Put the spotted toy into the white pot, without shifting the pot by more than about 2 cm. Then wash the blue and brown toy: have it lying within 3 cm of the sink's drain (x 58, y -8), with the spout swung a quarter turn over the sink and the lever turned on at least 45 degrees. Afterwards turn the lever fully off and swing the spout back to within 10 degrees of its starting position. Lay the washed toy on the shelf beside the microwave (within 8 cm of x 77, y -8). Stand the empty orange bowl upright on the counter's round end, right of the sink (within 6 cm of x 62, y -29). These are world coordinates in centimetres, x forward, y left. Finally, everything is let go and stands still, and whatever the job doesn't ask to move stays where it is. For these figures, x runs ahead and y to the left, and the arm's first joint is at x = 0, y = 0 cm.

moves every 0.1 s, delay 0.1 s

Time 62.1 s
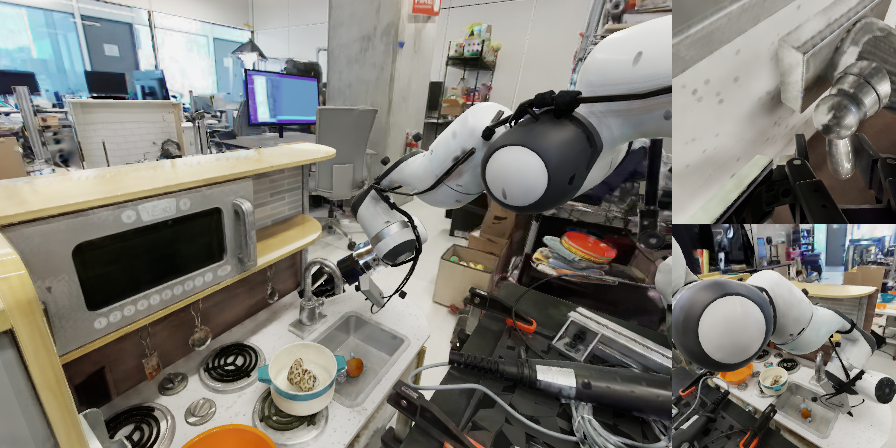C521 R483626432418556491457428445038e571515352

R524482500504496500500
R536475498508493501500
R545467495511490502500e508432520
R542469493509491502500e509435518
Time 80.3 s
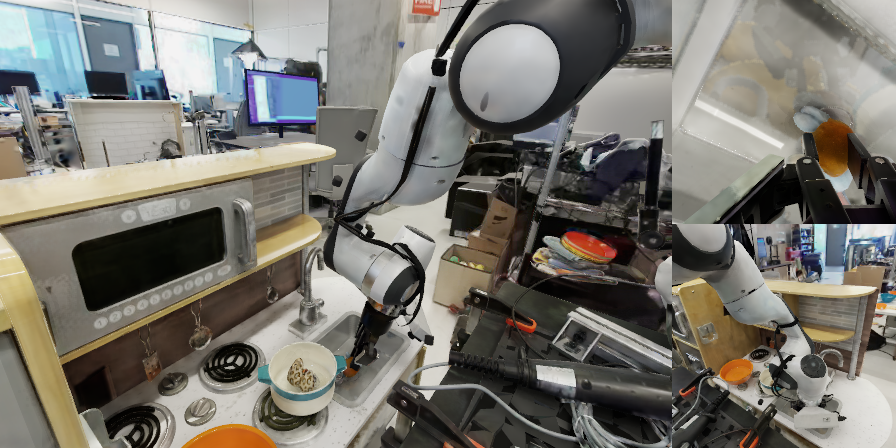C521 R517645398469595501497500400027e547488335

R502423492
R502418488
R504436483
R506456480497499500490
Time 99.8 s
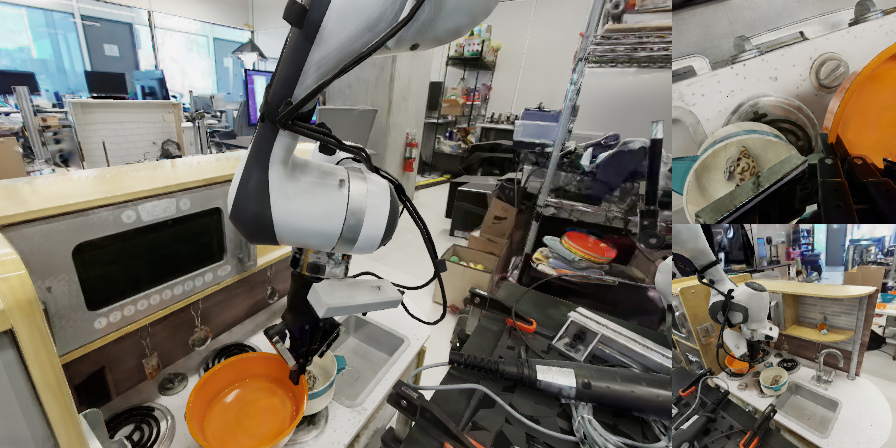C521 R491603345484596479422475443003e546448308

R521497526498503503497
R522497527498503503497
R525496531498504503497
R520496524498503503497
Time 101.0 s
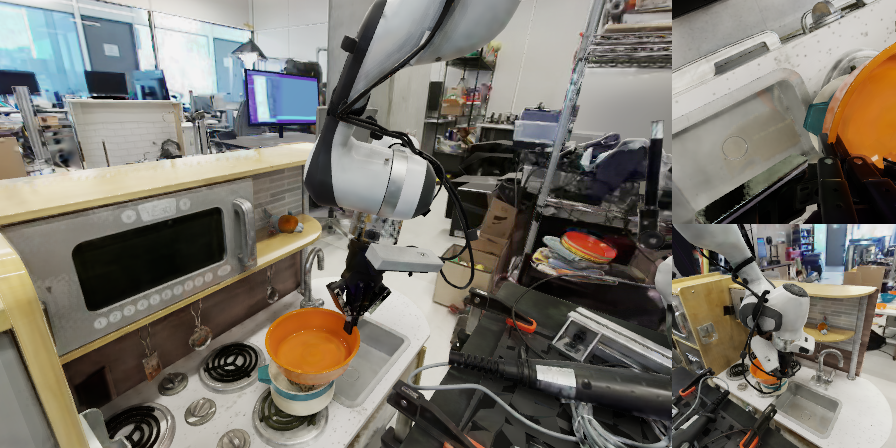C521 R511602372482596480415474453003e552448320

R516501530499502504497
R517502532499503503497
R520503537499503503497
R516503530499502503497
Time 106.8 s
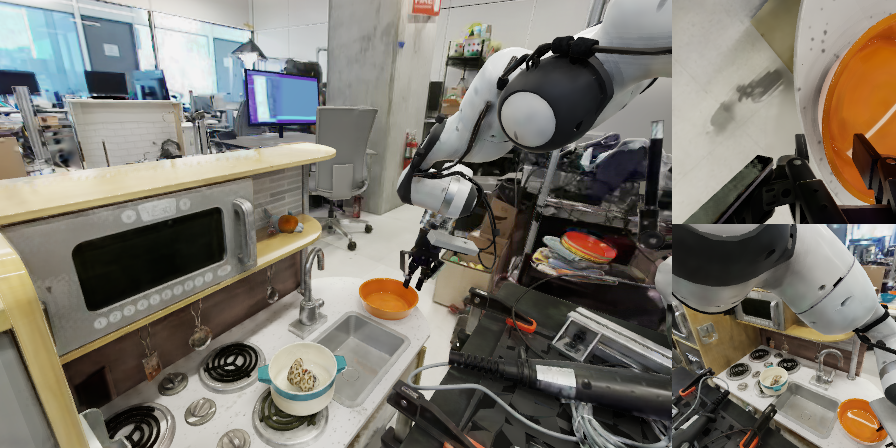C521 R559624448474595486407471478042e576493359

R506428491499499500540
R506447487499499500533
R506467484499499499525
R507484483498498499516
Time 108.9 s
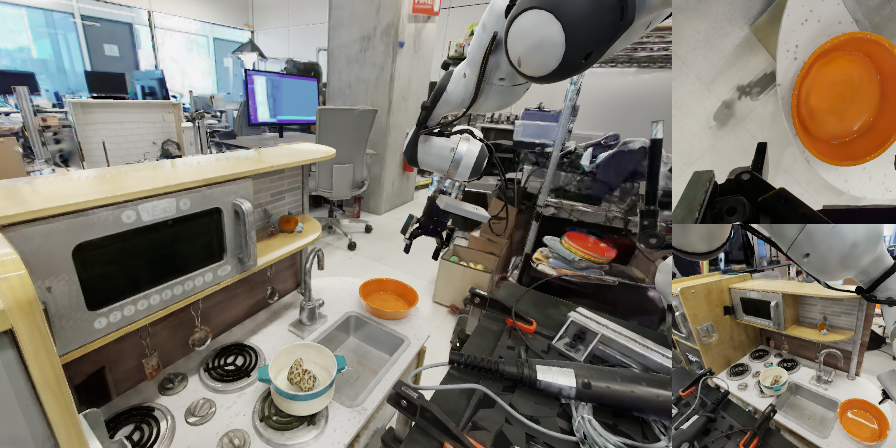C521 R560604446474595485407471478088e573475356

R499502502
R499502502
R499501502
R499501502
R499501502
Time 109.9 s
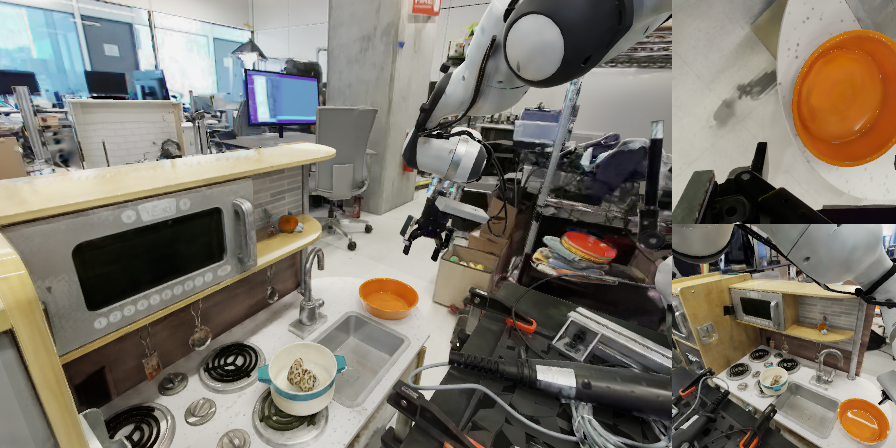C521 R560604446474595485407471477088e573476356

done
